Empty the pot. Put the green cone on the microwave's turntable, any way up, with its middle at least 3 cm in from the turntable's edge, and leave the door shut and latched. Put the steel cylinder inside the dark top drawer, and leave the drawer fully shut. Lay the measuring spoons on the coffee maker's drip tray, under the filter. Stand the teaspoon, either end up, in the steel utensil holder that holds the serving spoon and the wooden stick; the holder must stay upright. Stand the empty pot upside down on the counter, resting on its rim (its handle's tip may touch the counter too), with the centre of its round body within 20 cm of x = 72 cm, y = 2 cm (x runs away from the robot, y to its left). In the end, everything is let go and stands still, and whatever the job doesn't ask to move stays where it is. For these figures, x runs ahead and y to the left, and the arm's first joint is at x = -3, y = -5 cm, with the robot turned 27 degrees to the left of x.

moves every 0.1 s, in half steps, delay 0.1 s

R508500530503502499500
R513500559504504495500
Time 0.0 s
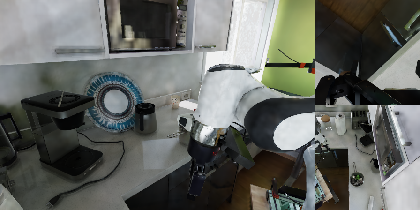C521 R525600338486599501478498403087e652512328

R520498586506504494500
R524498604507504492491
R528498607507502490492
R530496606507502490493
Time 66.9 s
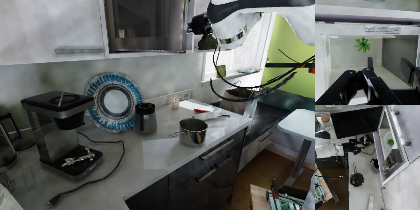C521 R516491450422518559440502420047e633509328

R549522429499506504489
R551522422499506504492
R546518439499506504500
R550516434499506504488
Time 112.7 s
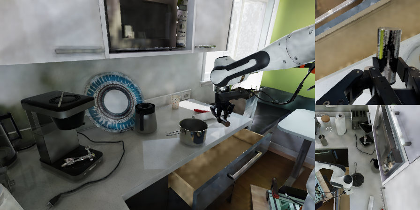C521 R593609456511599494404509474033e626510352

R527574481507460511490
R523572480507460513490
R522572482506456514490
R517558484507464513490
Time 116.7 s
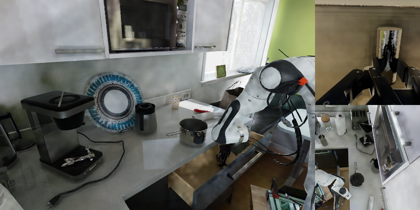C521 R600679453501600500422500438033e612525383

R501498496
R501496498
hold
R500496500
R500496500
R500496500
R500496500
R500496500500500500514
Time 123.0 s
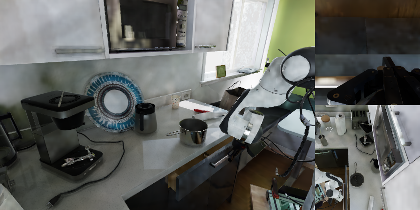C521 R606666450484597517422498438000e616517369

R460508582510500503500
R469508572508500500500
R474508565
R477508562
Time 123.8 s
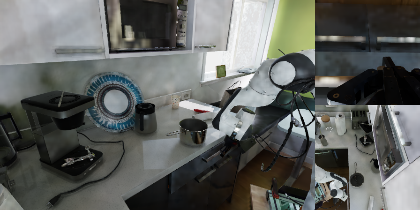C521 R600666459483596521423500437000e612520374

R474506551
R474506551504502501500
R476506545
R479506542
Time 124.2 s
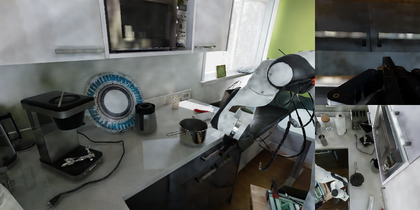C521 R598666461482596521423500436000e611521375

R482506536
R483506535
R486506533
R486506533
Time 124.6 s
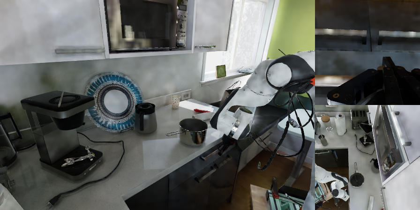C521 R598667462482596521423500436000e611521375

R486506531
R490504524
R500500500500500500500
hold
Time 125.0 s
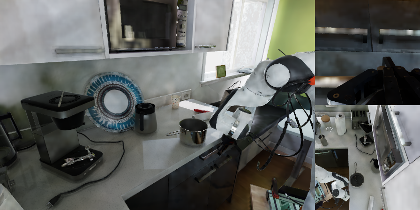C521 R597667463482596522423500436000e611521375

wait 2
R514488481
R531478461
R536442446494510500500
R535410433490516499500
R526414437490516499500
R505402428484520503500
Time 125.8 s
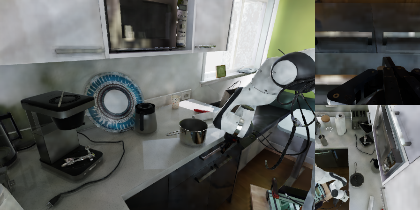C521 R602659462486597521420502441000e616517370

R499426429484518505500
R502408427480524504500
R498396432477532501500
R494378439475538501500
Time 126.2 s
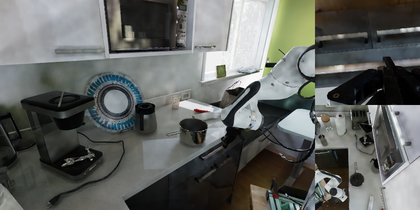C521 R601646457487598516414497450000e626512358

R484372457475544499500
R477372478476548497500
R468382501477550493500
R463394518478550491500
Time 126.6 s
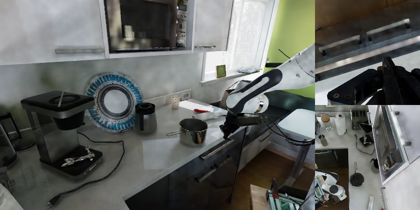C521 R596626454487599508405490471000e634509348

R458408527476550488500
R458416533474552488500
R458430535471550487500
R454440534468550488500
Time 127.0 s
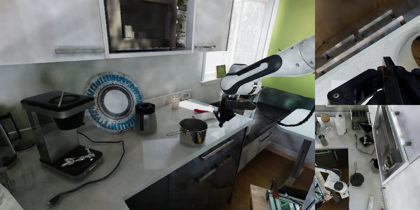C521 R588609458489599501401489495000e632510349

R445456529465548491514
R440466525462546494513
R438476518459544496520
R437484514457542497511
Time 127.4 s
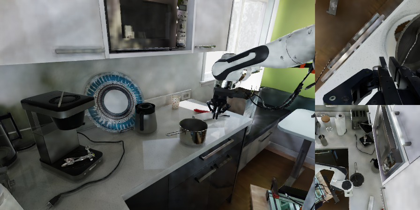C521 R579601461487599488402490519014e625512357

R433492513457540497518
R431498512459540496510
R429508512466536496509
R432516510471532493500
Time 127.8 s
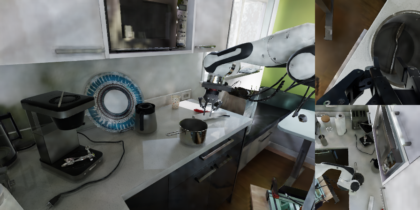C521 R568598462481595474408492538032e617515366

R441518507475526492500
R451518504480520492500
R460516500484518491500
R469514499486514491500
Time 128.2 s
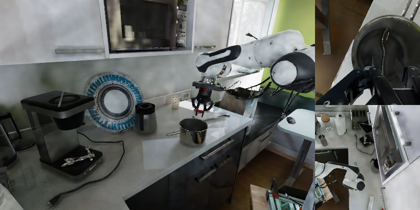C521 R558600464478592468412495547032e612519373

R476512497488512492500
R482512497490512493500
R485512495490510493500
R485512493490510493500
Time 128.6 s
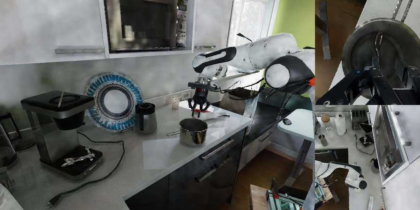C521 R554601464477592467414497550032e610521375

R485512493490510493500
R488512492490510493500
R494510492492508491500
R500508492492506491500
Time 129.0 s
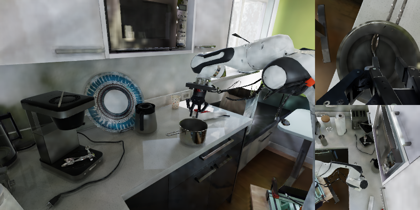C521 R552602464476591466415497552032e609522376

R502506492492506491500
R504506493492504491500
R505506491494504494500
R506508495495504494500
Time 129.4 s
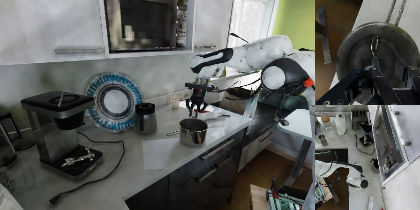C521 R551602464477591465415500553032e608523377

R505506497497502495500
R506504500
R506500500
R506500502
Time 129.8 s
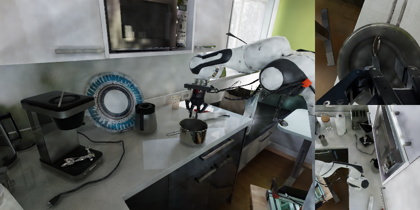C521 R551603463478590463416502554032e607523377

R506498502
R504500501
hold
hold
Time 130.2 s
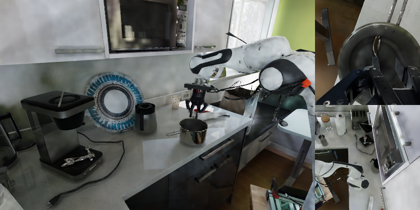C521 R551603463478591464416502554032e607523377

hold
hold
R497528489
R492556479
R492558479
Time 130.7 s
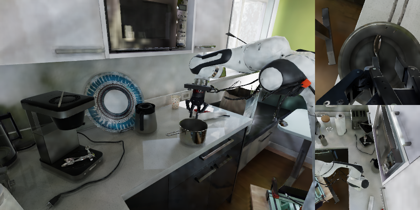C521 R551604463479591463416503554032e607523377

R489574476
R487582473504500501500
R490564478
R485570472
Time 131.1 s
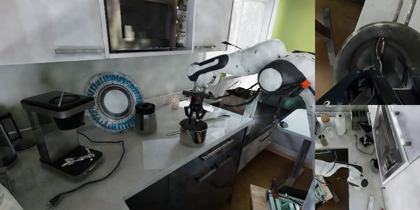C521 R550615459481591463416505554032e605524377

R484572470505500504500
R485558474505500506500
R485558472505500506500
R485552474504500508500
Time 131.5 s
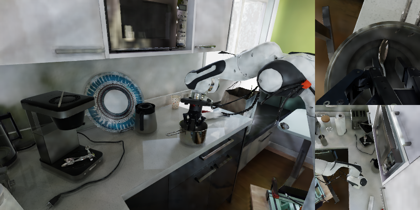C521 R549624456482591463416506555032e604524376

R484550476504500508500
R485536481501500509500
R484532483501498509500
R484528485503500509500
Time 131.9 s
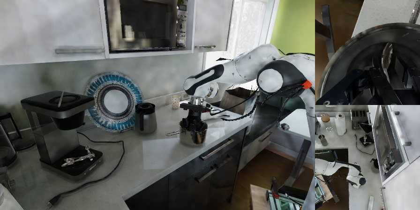C521 R548629454483592464416507555032e603524376

R483528486503500509500
R483524486503500511500
R483522486501500511500
R485522489501500511500
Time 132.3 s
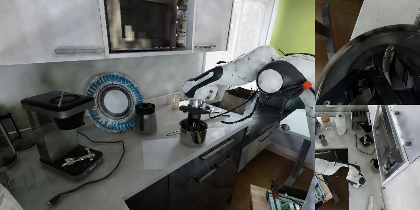C521 R547632453483592464416506555032e603524376

R485524489501500511500
R483526488503500511500
R485520489503500509500
R486514490503500509500
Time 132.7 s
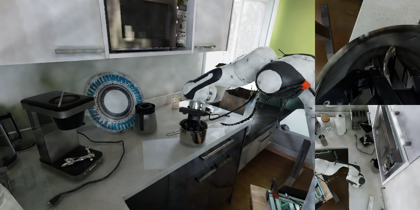C521 R547635452483592464417506555032e602524376

R486510491501500509500
R488506492501500509500
R487506494501500509500
R487506494501500509500
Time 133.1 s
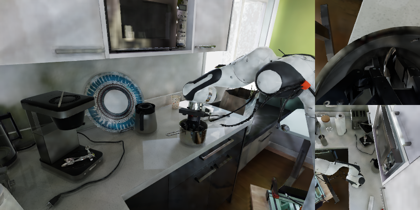C521 R546635452483592464416506555032e602524376

R492506493501500509500
R495502494500500506500
R501498496
R503496497
